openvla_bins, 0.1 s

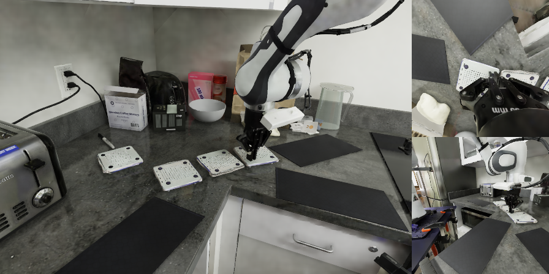R 146 61 778, -3 88 47, -82 25 -52, 11. Camera 447, 3 -89 -46

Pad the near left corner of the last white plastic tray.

128 129 128 128 128 128 1
